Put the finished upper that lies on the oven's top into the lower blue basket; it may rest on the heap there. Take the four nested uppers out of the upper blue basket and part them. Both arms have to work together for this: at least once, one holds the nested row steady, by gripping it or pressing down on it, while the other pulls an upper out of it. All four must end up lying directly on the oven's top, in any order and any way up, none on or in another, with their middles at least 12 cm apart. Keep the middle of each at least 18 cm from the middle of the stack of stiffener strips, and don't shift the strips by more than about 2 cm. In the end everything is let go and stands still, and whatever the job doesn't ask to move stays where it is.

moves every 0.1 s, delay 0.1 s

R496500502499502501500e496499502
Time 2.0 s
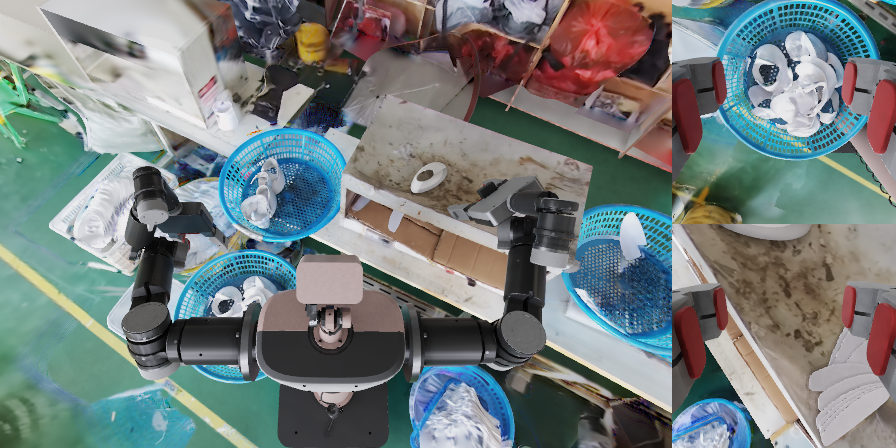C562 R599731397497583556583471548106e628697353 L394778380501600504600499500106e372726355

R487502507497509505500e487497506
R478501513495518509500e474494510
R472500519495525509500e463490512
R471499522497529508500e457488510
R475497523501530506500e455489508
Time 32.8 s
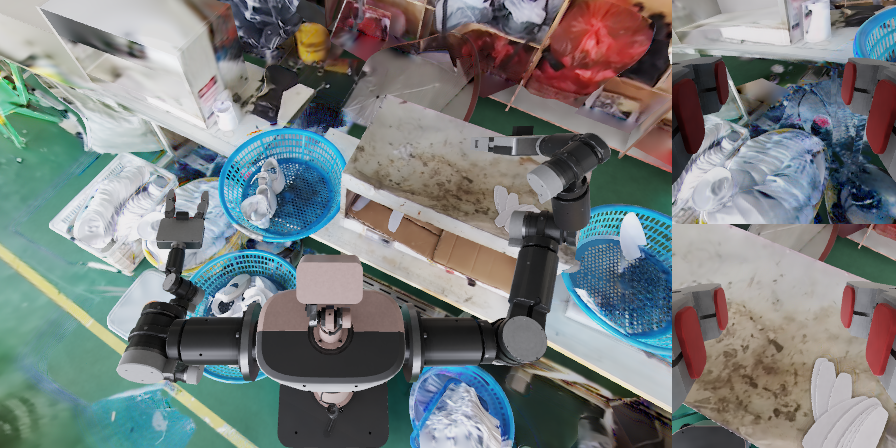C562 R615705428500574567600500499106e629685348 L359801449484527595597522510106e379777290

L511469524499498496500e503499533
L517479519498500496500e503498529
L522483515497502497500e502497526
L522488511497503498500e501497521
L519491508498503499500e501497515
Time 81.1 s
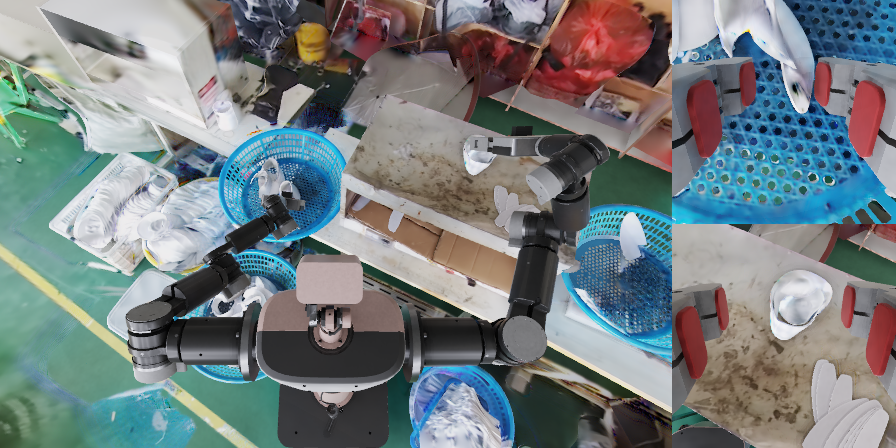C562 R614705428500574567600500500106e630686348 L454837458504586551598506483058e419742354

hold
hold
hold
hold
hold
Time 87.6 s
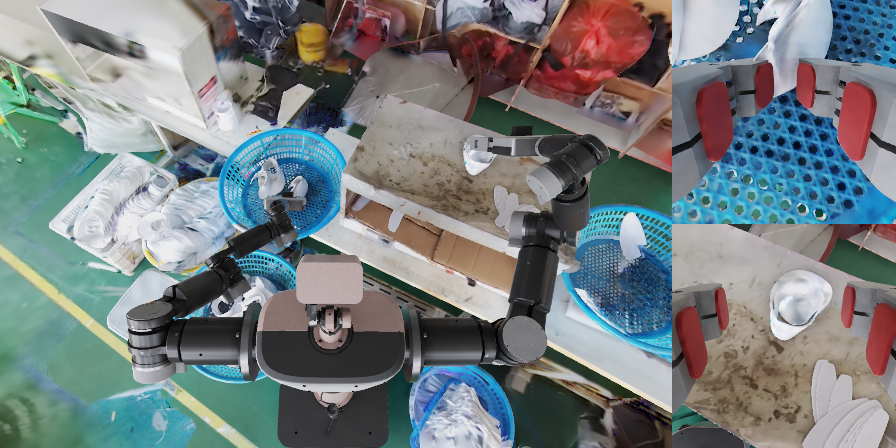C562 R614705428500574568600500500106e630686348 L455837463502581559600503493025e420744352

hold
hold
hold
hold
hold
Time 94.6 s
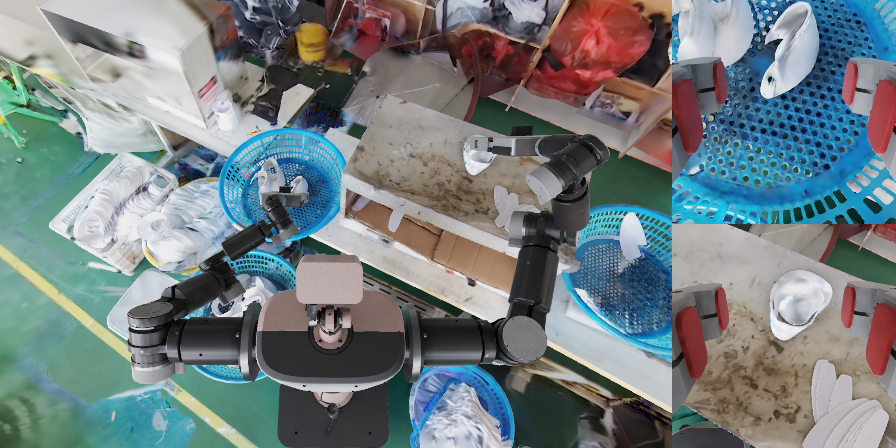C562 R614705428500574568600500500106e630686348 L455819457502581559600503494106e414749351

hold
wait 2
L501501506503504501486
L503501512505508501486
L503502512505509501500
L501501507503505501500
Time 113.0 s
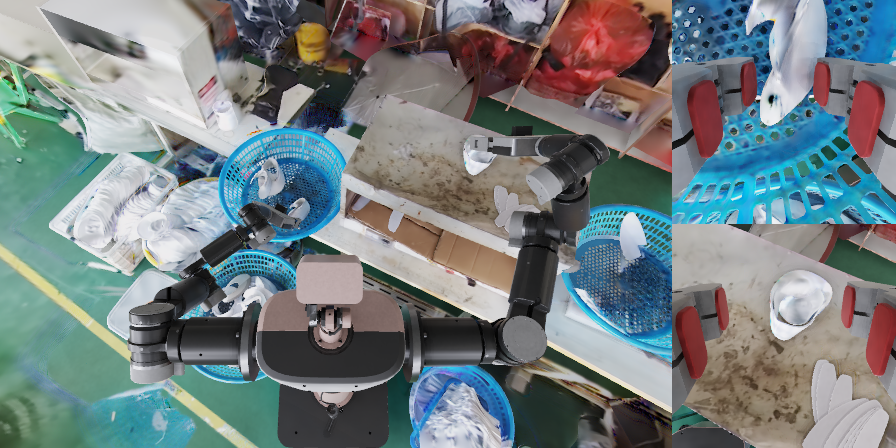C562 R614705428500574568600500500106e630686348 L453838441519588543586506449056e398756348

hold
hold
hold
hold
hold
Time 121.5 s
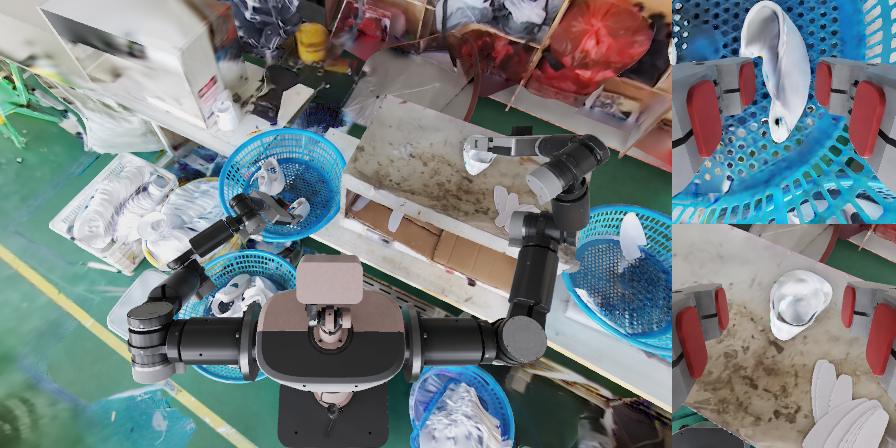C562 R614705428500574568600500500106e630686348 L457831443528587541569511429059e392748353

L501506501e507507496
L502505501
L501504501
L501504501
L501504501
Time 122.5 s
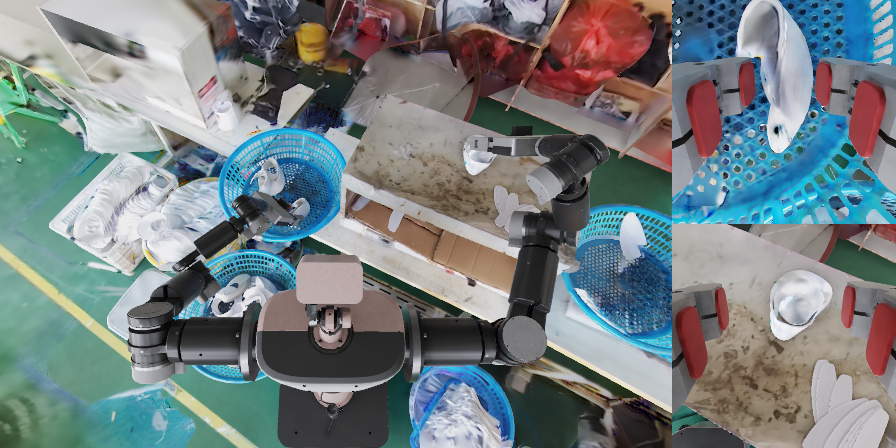C562 R614705428500574568600500500106e630686348 L458834444528587541569511429059e395750352

L500502500
L501502500
L500503501
L500502501
L500502500e503504497
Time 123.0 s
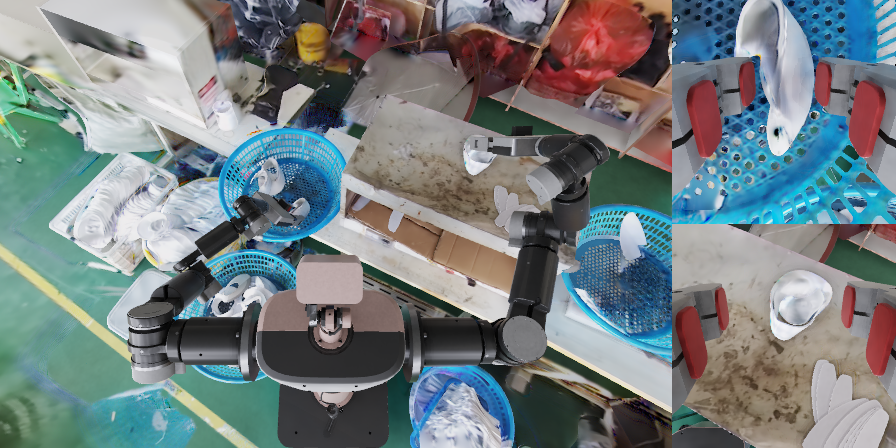C562 R614705428500574568600500500106e630686348 L458836445528587541569511429058e396750352

L500502500e503504497
L501502501
L501502501
L500502500
L500502500
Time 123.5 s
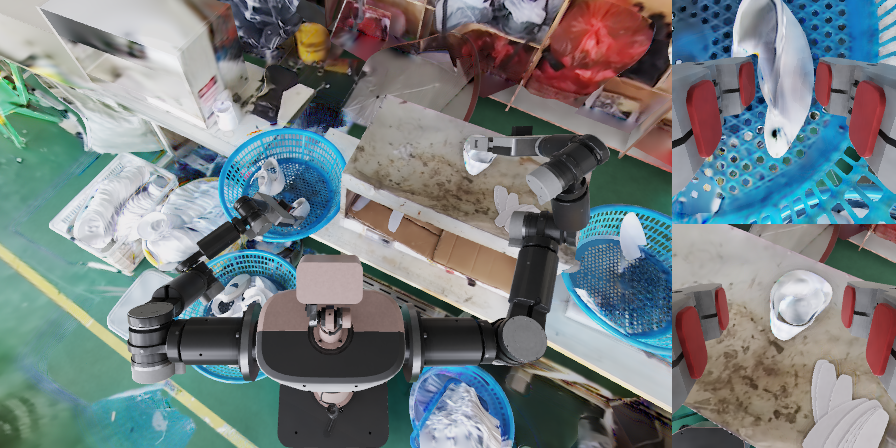C562 R614705428500574568600500500106e630686348 L458837445528587541569511429059e397751351

L500501500500500500463
L500500500500500500466
hold
L500500500500500500505
hold
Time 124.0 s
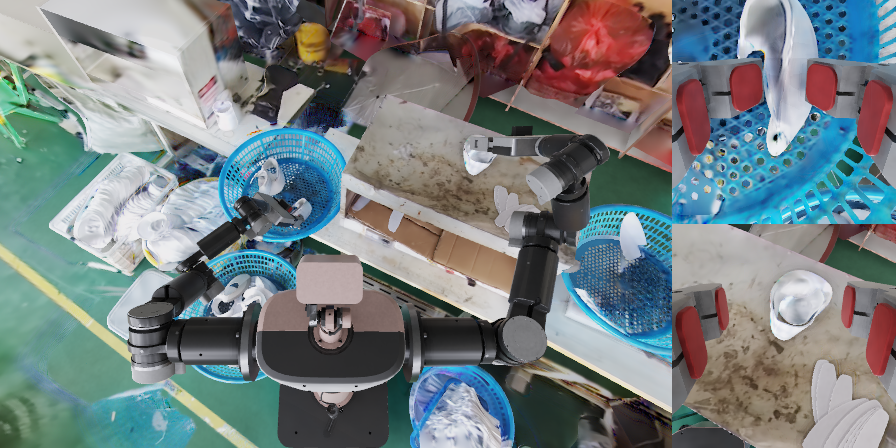C562 R614705428500574568600500500106e630686348 L458837445529587541569511429022e397751351

hold
hold
hold
hold
hold
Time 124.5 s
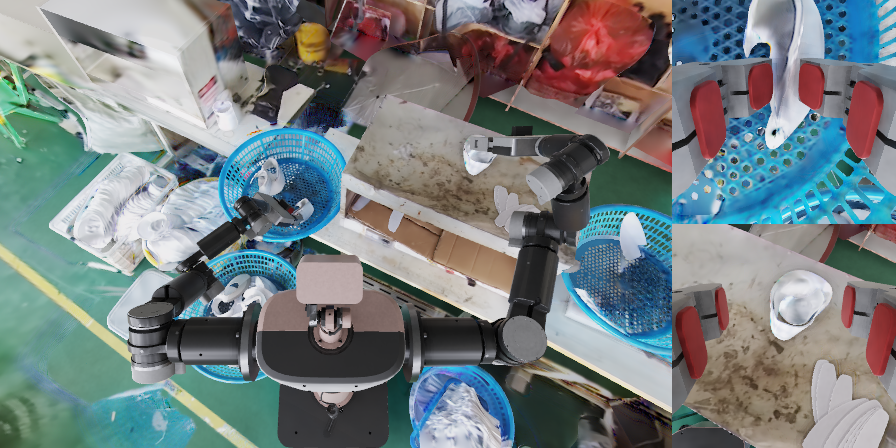C562 R614705428500574568600500500106e630686348 L458837445529587541569511429020e397751351

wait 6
L501500500499501500514
L502500499498502500514
L503500498498502500515
L503499500498502500516
L504499499498502500514
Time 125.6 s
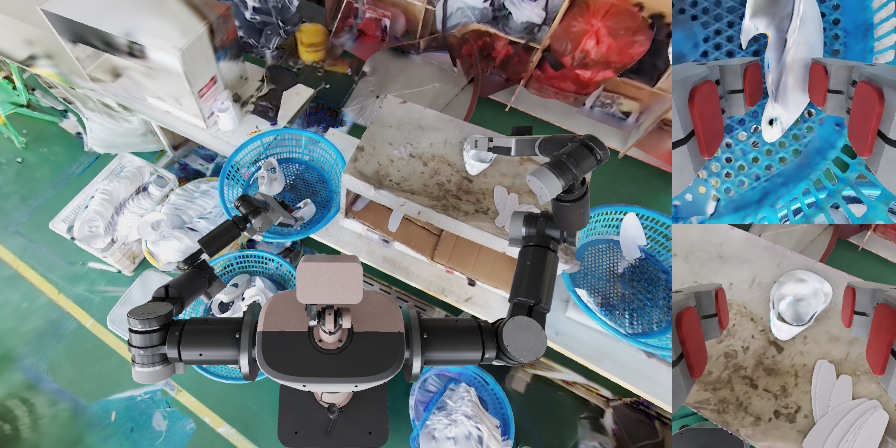C562 R614705428500574568600500500106e630686348 L459839443529588538567509427044e398749353

L502499499498501500514
hold
L502499500499501500511
L503500499498502500512
L503499499
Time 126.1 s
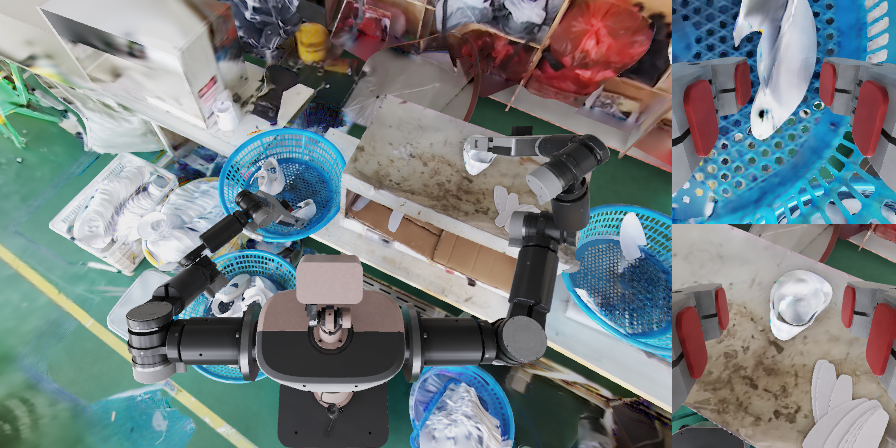C562 R614705428500574568600500500106e630686348 L460838443530589534566507425068e400746354

L501500500
hold
L501501500
L500502500
L500502500
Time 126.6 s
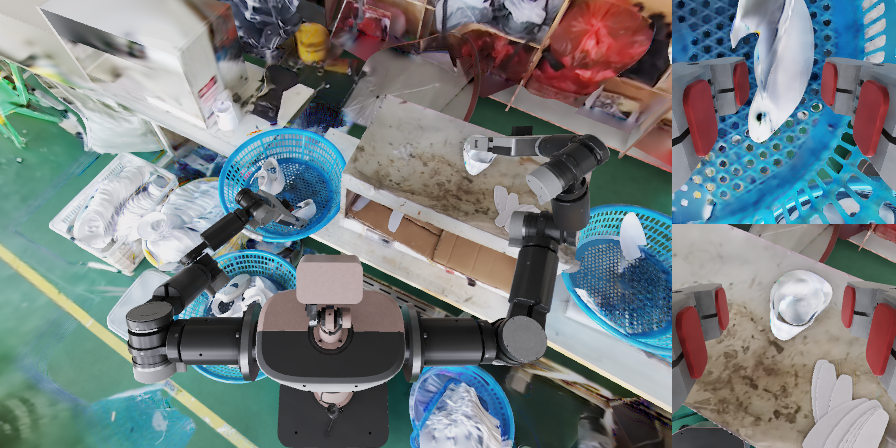C562 R614705428500574568600500500106e630686348 L461839443530589534566506425070e401745355

L500502500
L500502500
hold
L501501500500500500478
L500502500500500500475
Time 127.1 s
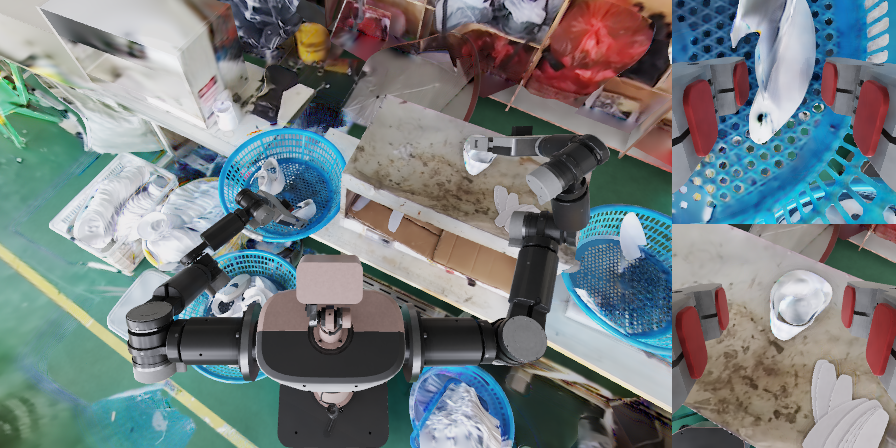C562 R614705428500574568600500500106e630686348 L461839443530589534566506425059e402745355

L500502500500501500478
L500502500499501500483
L500500500499500500507
hold
hold
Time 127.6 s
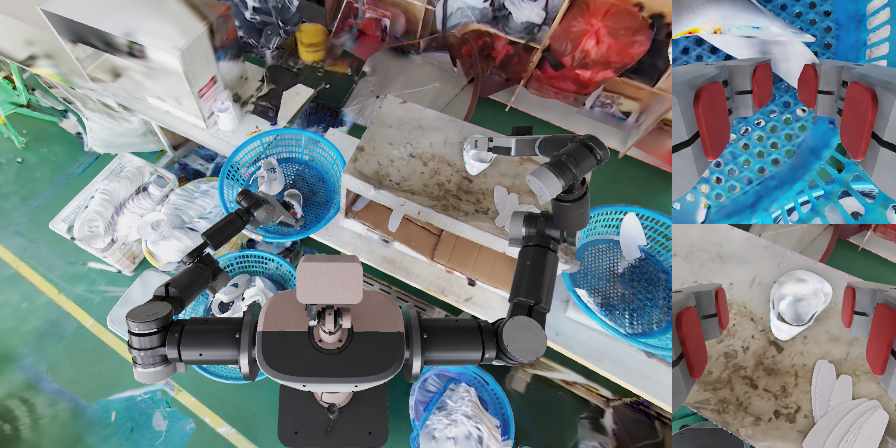C562 R614705428500574568600500500106e630686348 L460841442530590532565505424024e402744355

hold
hold
hold
hold
hold
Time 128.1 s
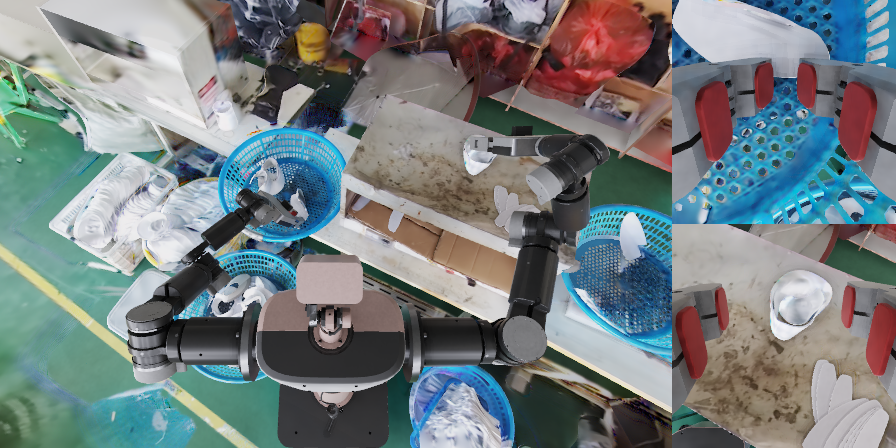C562 R614705428500574568600500500106e630686348 L460841443530589533565506424026e402744355

hold
hold
hold
hold
hold
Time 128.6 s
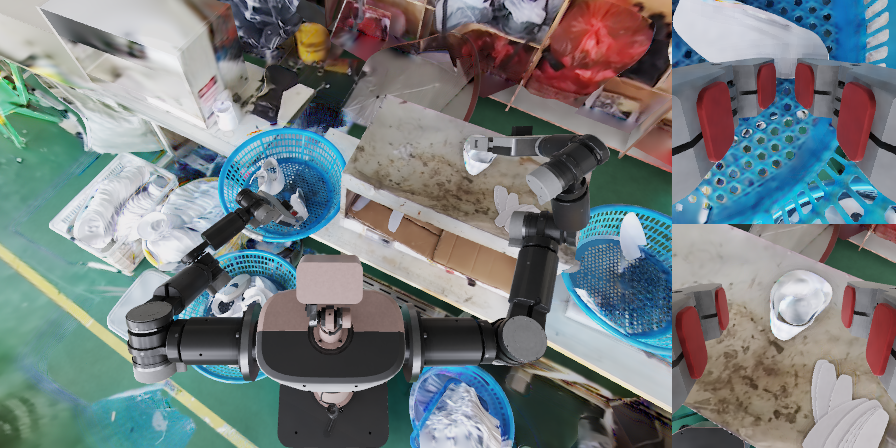C562 R614705428500574568600500500106e630686348 L460841443530589533565506424025e402744355

hold
hold
hold
hold
hold
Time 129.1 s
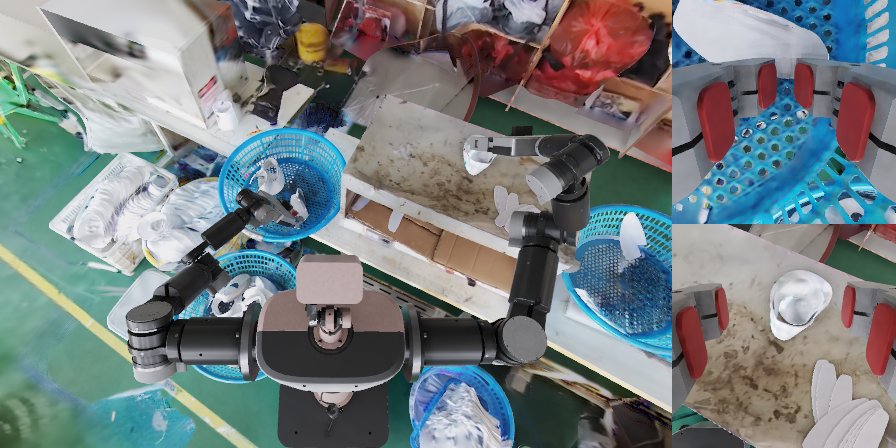C562 R614705428500574568600500500106e630686348 L460841443530589533565506424023e402744355

hold
hold
hold
hold
hold
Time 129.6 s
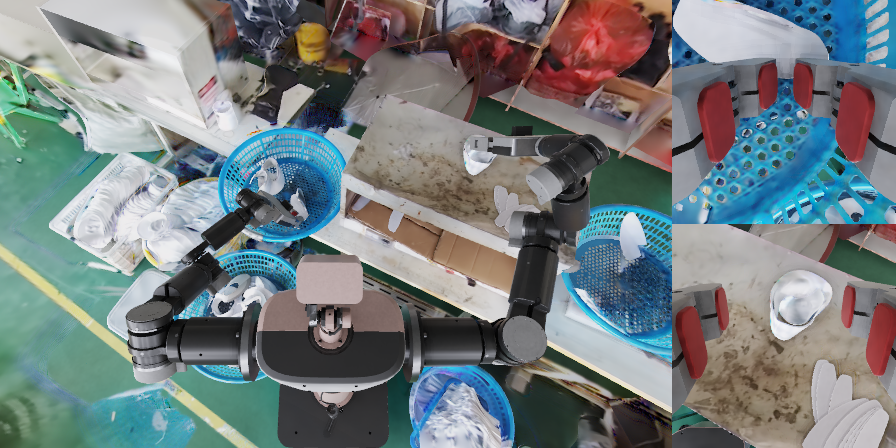C562 R614705428500574568600500500106e630686348 L460841443530589533565506424023e402744355

hold
hold
hold
hold
hold
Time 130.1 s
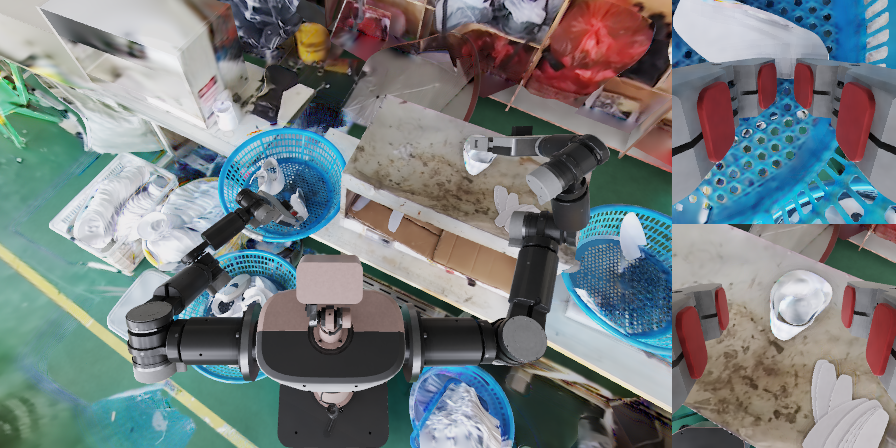C562 R614705428500574568600500500106e630686348 L460841443530589533565506424022e402744355

hold
hold
hold
hold
hold
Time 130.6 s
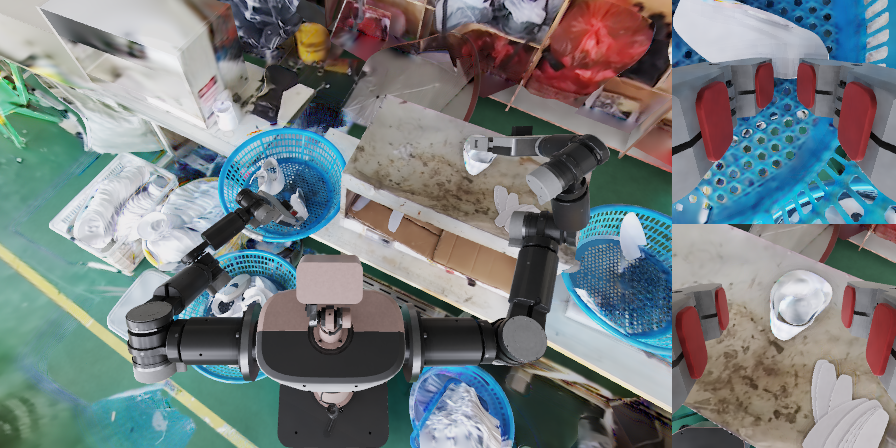C562 R614705428500574568600500500106e630686348 L460841443530589533565506424026e402744355

hold
hold
hold
hold
hold
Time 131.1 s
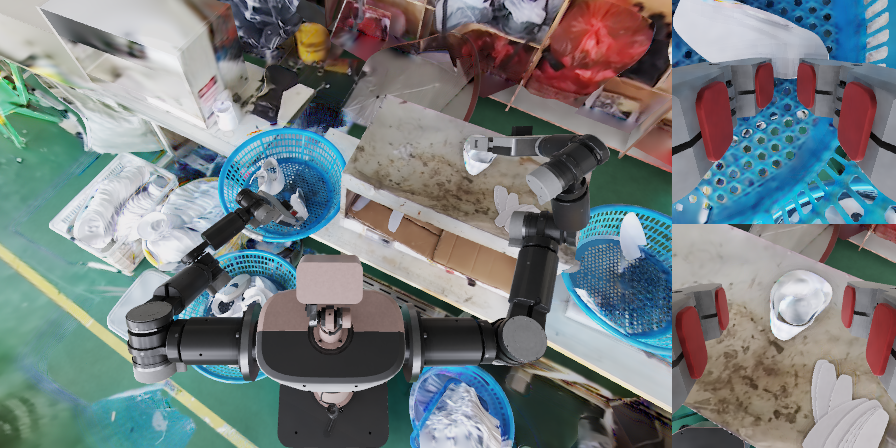C562 R614705428500574568600500500106e630686348 L460841443530589533565506424026e402744355

hold
hold
hold
hold
hold
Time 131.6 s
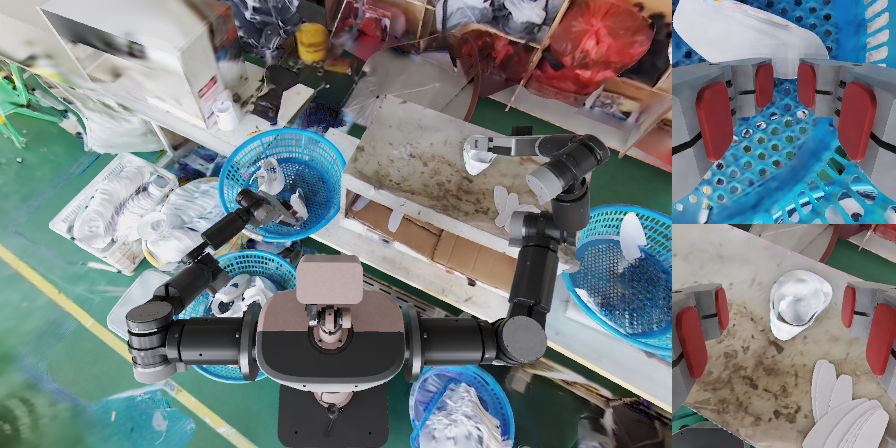C562 R614705428500574568600500500106e630686348 L460841443530589533565506424026e402744355

hold
hold
hold
hold
hold
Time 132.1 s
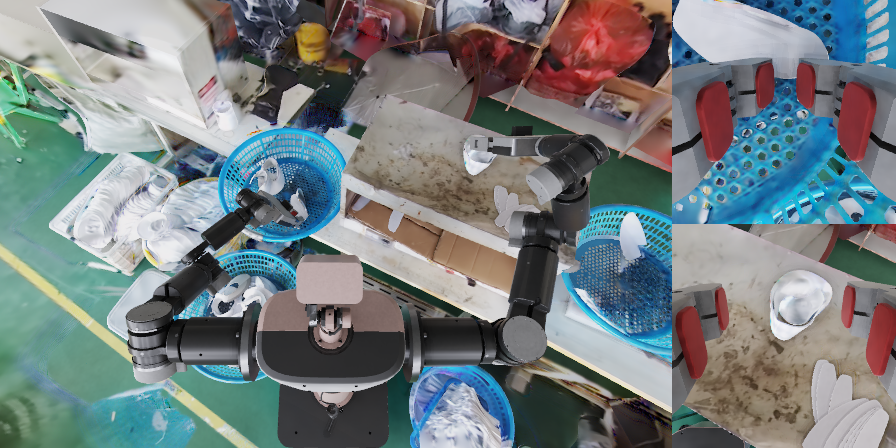C562 R614705428500574568600500500106e630686348 L460841443530589533565506424025e402744355

hold
hold
hold
hold
hold
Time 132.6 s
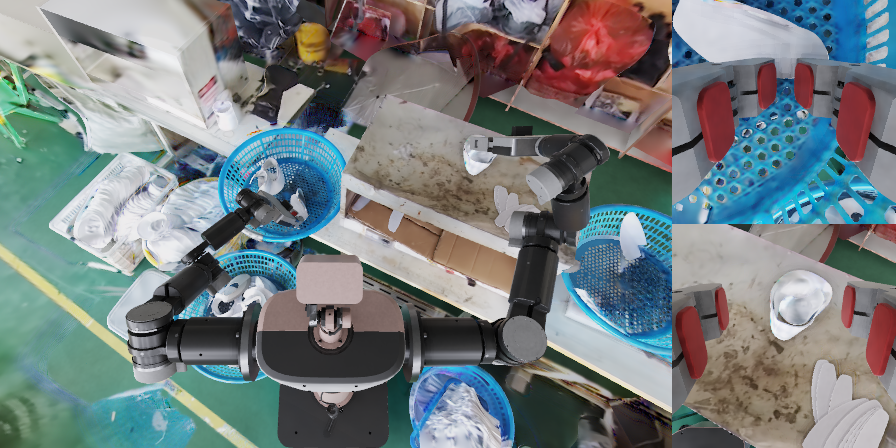C562 R614705428500574568600500500106e630686348 L460841443530589533565506424024e402744355

hold
hold
hold
hold
hold
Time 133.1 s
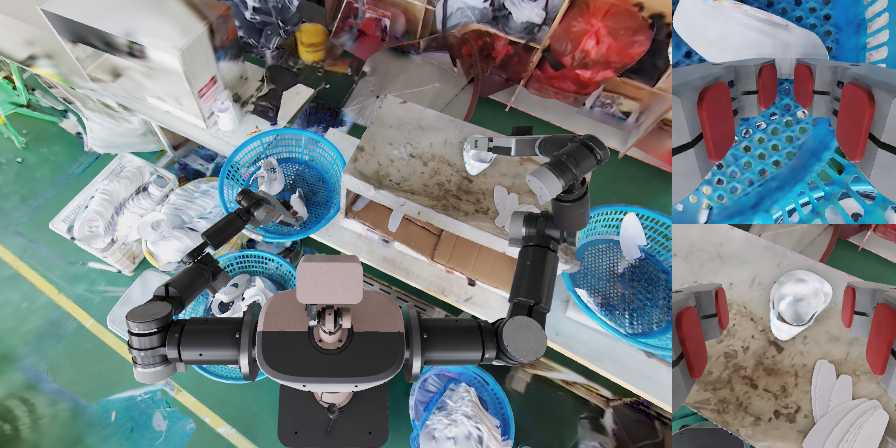C562 R614705428500574568600500500106e630686348 L460841443530589533565506424022e402744355

hold
hold
hold
L500494499
L499488498
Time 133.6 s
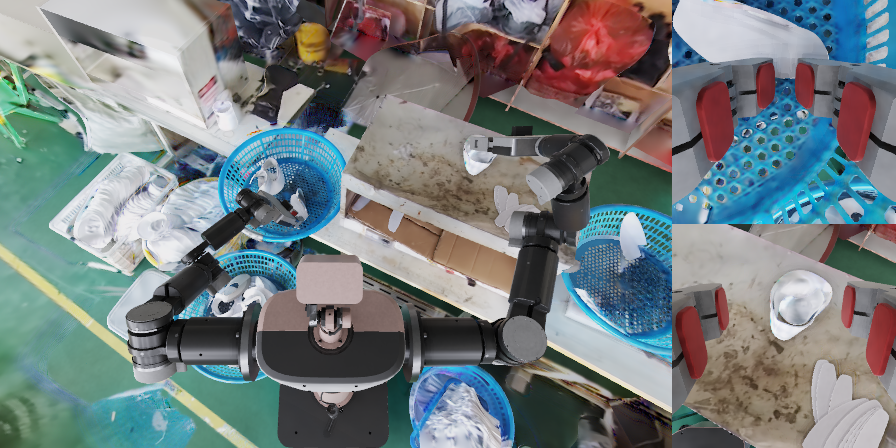C562 R614705428500574568600500500106e630686348 L460840443530590533565506424023e402744355

L498487498501500500506
L498487499501500500507
L499491500
L499492500500500500530
L499488500500500500531
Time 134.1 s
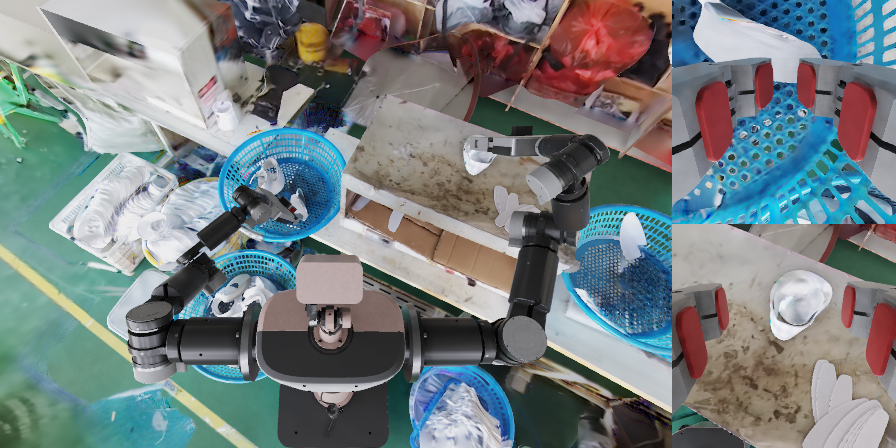C562 R614705428500574568600500500106e630686348 L460834442530589534565507424038e399744355

L499486501500500500509
L499487501
L500487500
L500486501500500500540
L500486502500500500540
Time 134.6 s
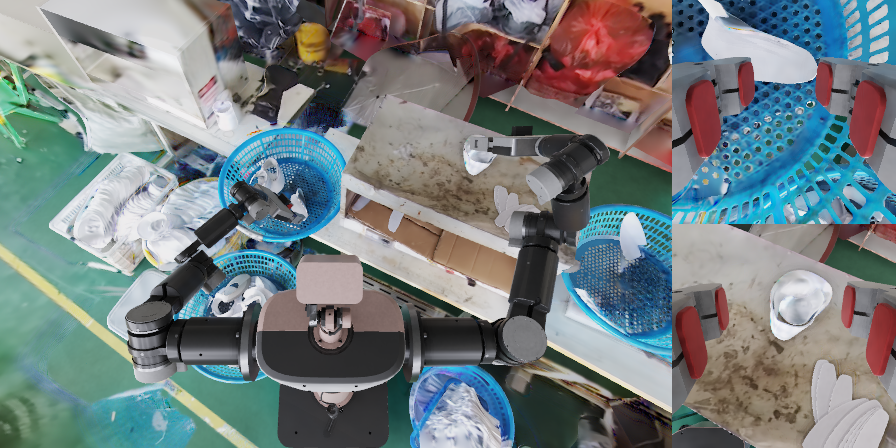C562 R614705428500574568600500500106e630686348 L459827442530589533565506424071e398742356

L500486502500500500523
L500486501500500500509
L500486502
L500490502
L500496501
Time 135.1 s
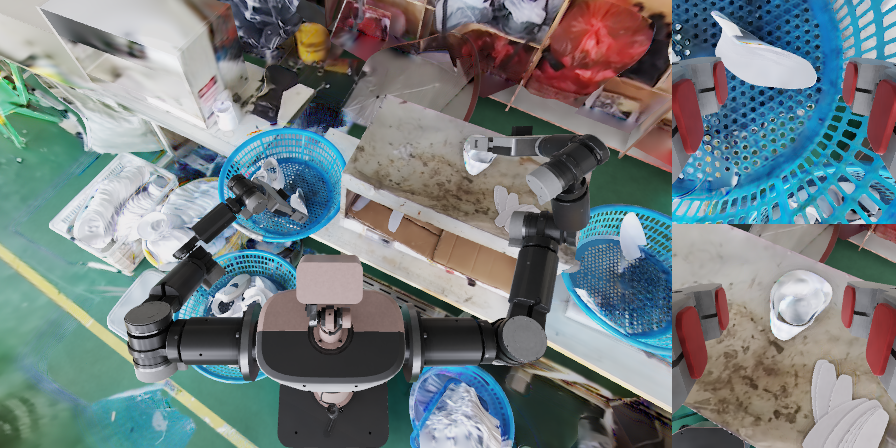C562 R614705428500574568600500500106e630686348 L459821443530590533565506424106e398739358

hold
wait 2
L499501500500499500500e500502499
L497503502501496502500e502505498
L494505504503493504500e504509497
L494504505505491505500e505513495
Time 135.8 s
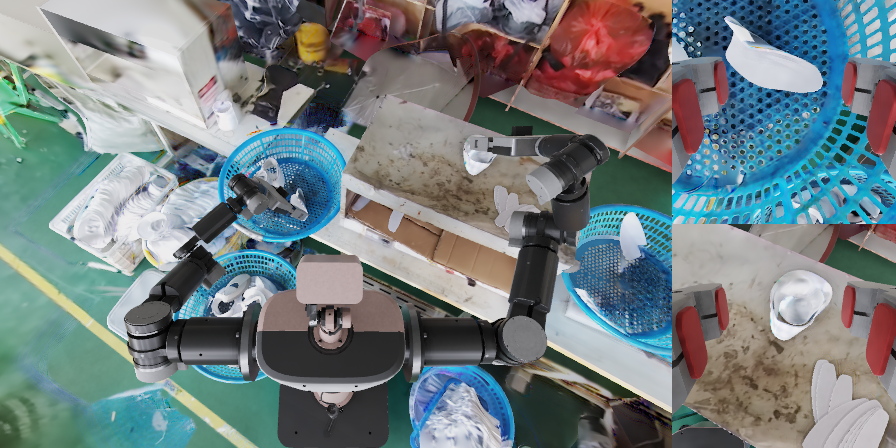C562 R614705428500574568600500500106e630686348 L458819445527589536568509428106e399739358

L497501506506489504500e507514494
L502496507508489503500e507514493
L505492507509490501500e507514493
L508490505508491499500e506513493
L507490504507492498500e505510494
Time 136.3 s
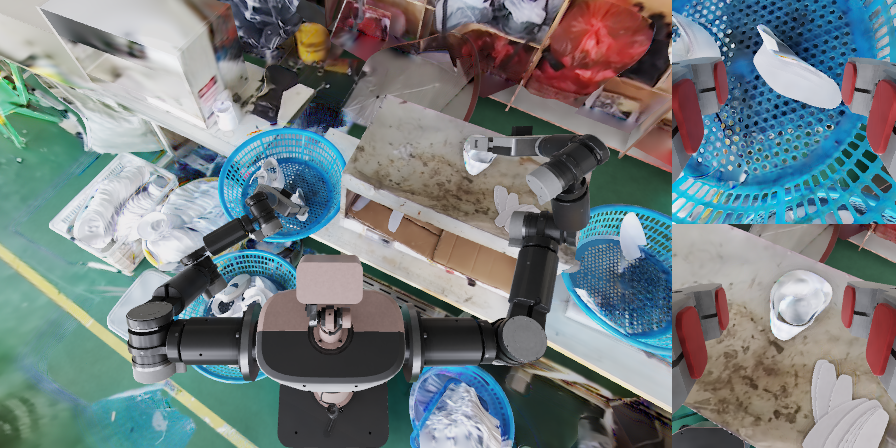C562 R614705428500574568600500500106e630686348 L458817449514584552581521445106e402746354

L506493501504496498500e502507496
L502497500e501502499
hold
hold
hold
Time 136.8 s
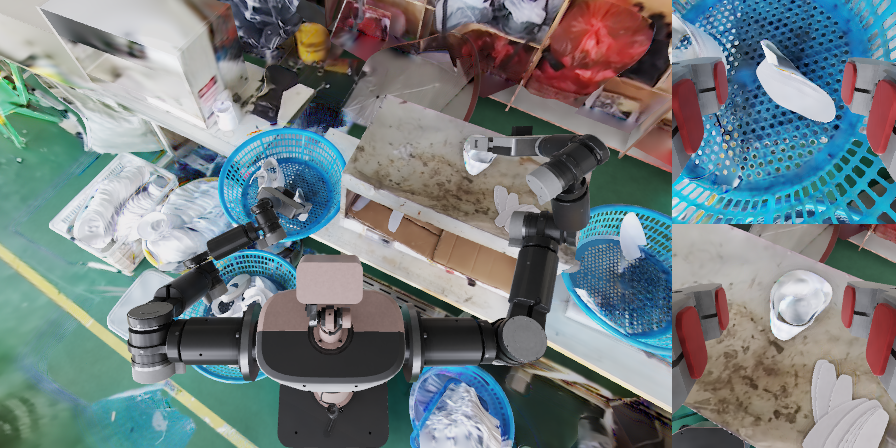C562 R614705428500574568600500500106e630686348 L460814449513581557584522450106e403749353

hold
L500501502501498499500e502501499
L498503506502494498500e505505496
L496505509503489497500e511509493
L496507511505485495500e514514489
L497507511507483493500e515516486
L497506510508482492500e517517484
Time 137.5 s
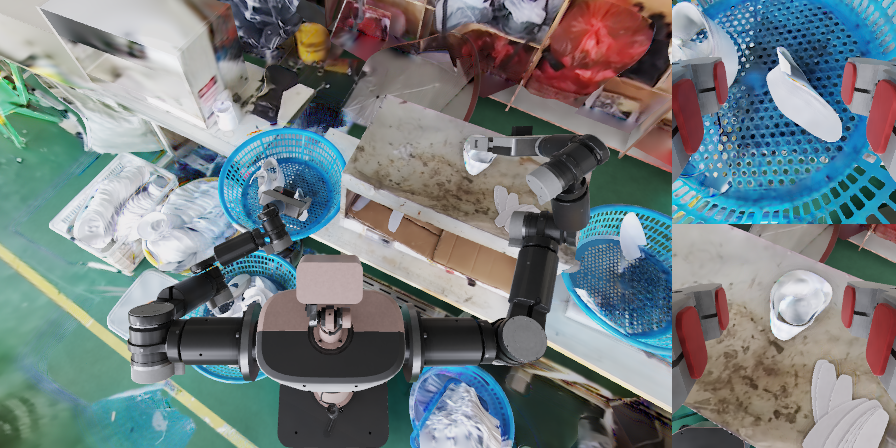C562 R614705428500574568600500500106e630686348 L459816454506576565593519469106e407753349

L500505507508483492500e519516482
L504503504508485492500e519514482
L506502502508487492500e517513483
L507500500507490492500e514510485
L507500498506493494500e510508488
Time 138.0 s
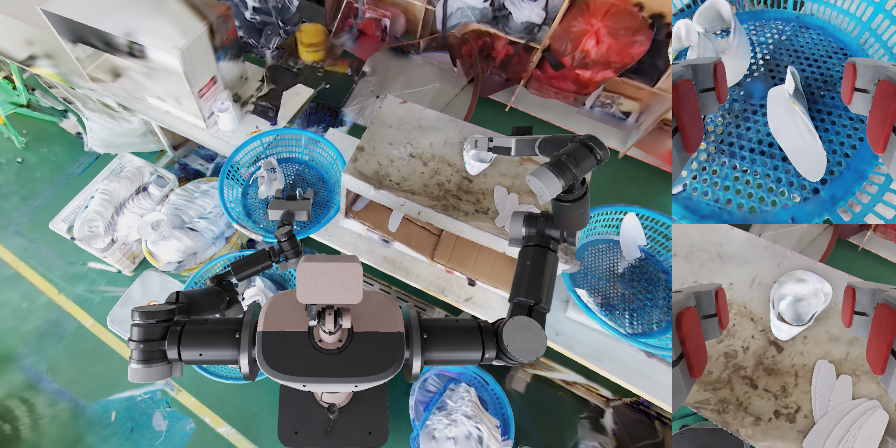C562 R614705428500574568600500500106e630686348 L460816458497564577600505500106e416761341

L505500498503496497500e506504493
L503500499e503501498
hold
hold
hold
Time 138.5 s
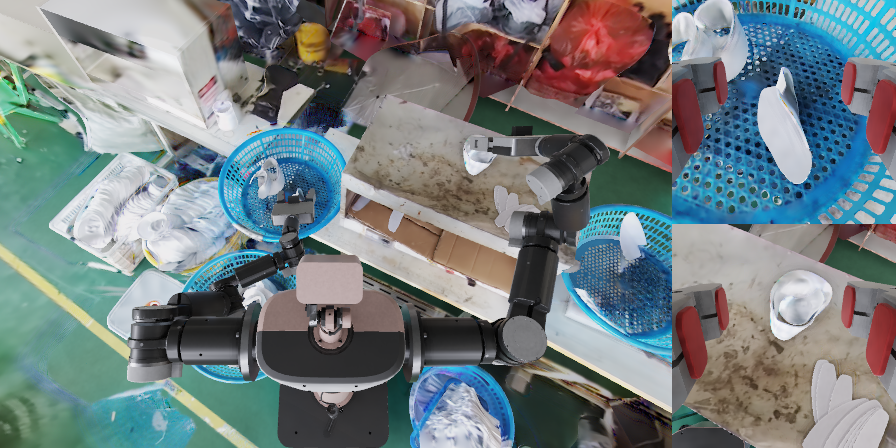C562 R614705428500574568600500500106e630686348 L462817457496561579600501505106e419763338

hold
L499505503500504500460
L497509507500508500460
L496509508500509500493
L496511507500504500484e493506495
L498513506500500500494e505502495
L500513506500500500511
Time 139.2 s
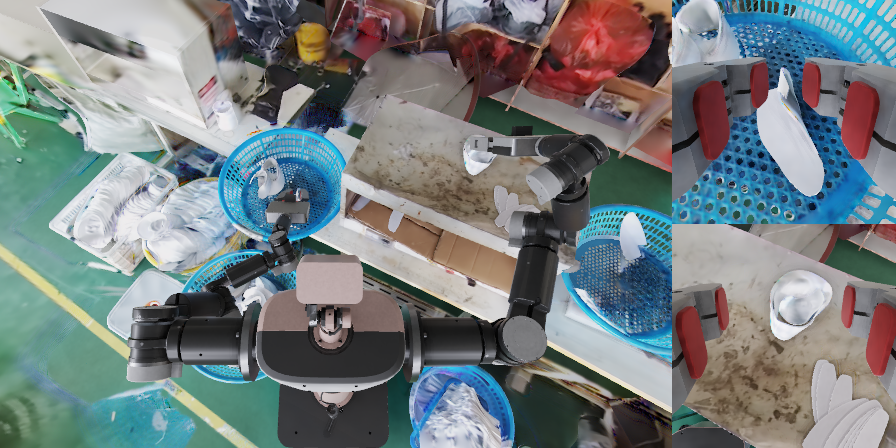C562 R614705428500574568600500500106e630686348 L460820460504561579600500495035e413765337

L499509505
L500509505
L500511506
L499511505
L500508505
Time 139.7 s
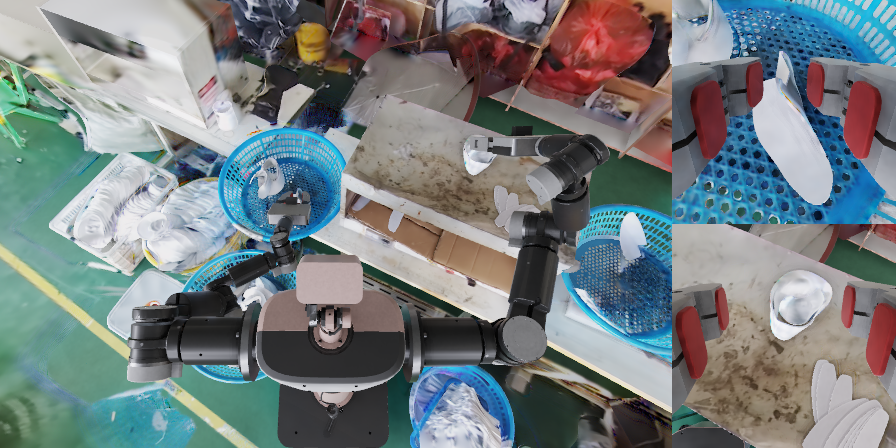C562 R614705428500574568600500500106e630686348 L461828463504562579600501494044e414764338

L500504503500500500467
L500501501500500500468
hold
L500500500500500500508
hold
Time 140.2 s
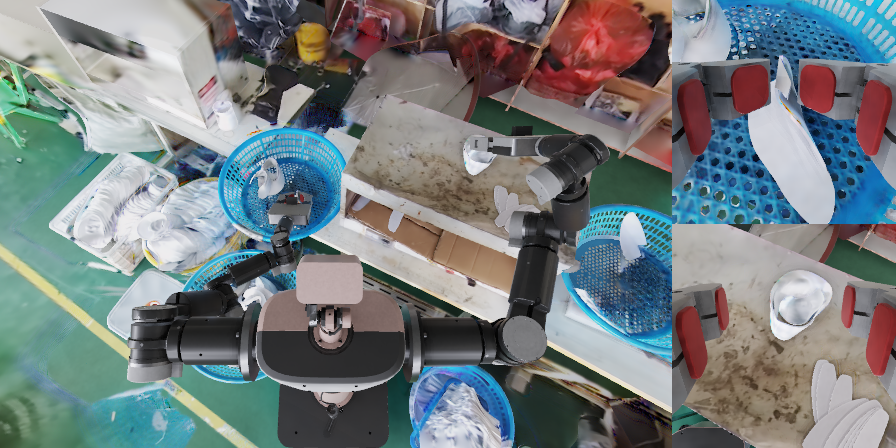C562 R614705428500574568600500500106e630686348 L461830464504562579600501494009e415763339

hold
L500500500500500500505
hold
L500494500
L501488500
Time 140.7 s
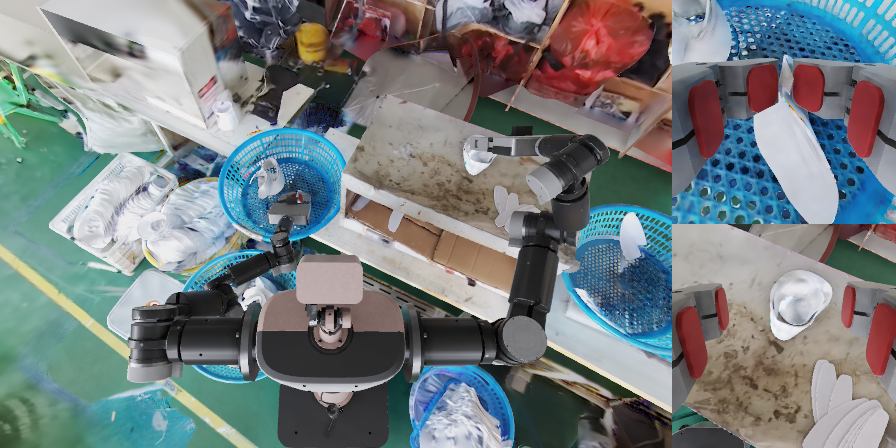C562 R614705428500574568600500500106e630686348 L461830464504561579600501494008e415763339

L500486500
L500486500
L501486500
L501486500
L500488500
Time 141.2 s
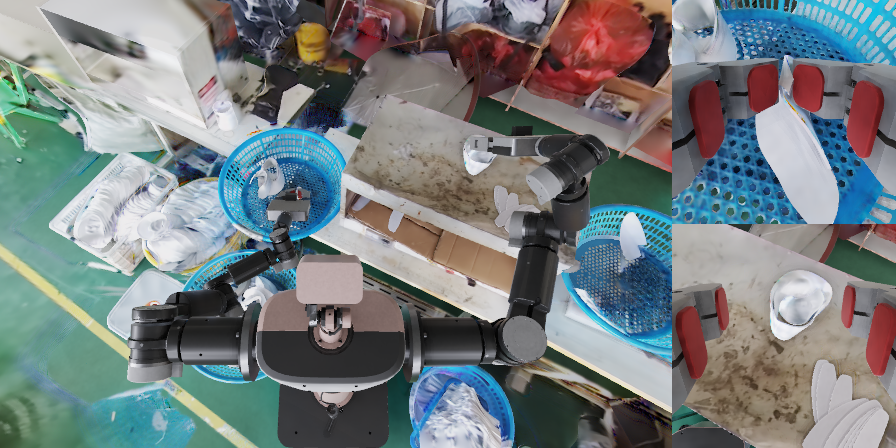C562 R614705428500574568600500500106e630686348 L461823464504562579600501495008e414763339

L500494500
hold
hold
hold
L502495503500501500500e500498503
L509483510501504500500e499492509
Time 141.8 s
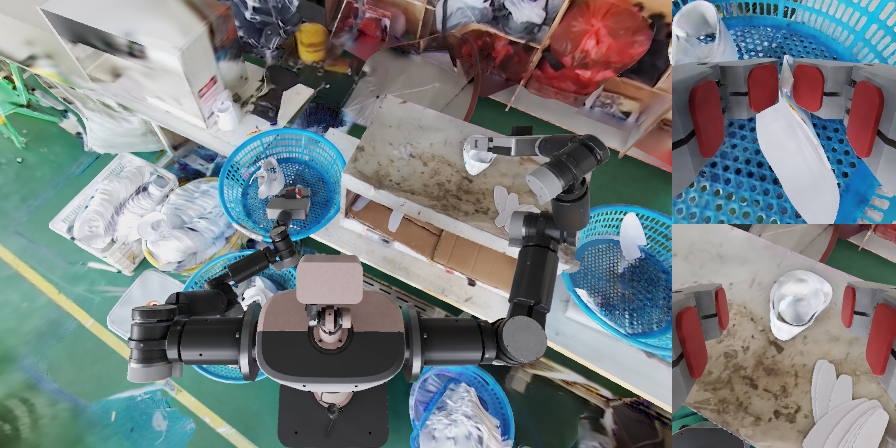C562 R614705428500574568600500500106e630686348 L461820464504562579600501495008e414763339

L519466518503507501500e499484517
L527449524505510502500e499475523
L534434528506513502500e498467527
L539424525507515502500e498460528
L541412522508516503500e497454528
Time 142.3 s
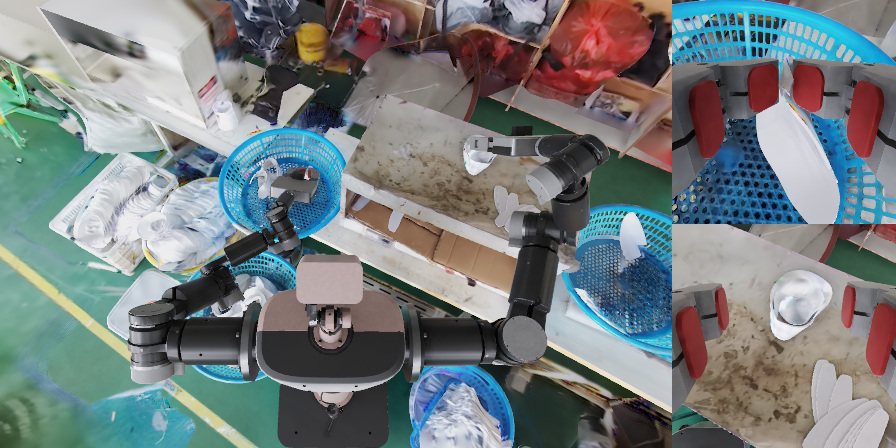C562 R614705428500574568600500500106e630686348 L475796474517557581597504476008e414750350

L542408516509517504500e498449525
L542408507510517505500e497448520
L539408501511516505500e497447515
L536413494510515506500e498449510
L529425490509513506500e499454506
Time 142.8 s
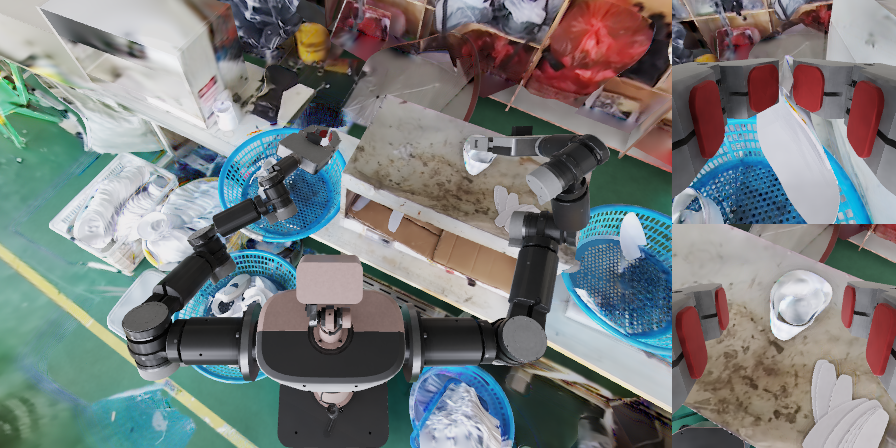C562 R614705428500574568600500500106e630686348 L495753479537546581586517451008e412726361

L524436489509511504500e497462503
L517455490506508503500e498472501
L509474494503504502500e500483499
L504489498e500493500
L500497500
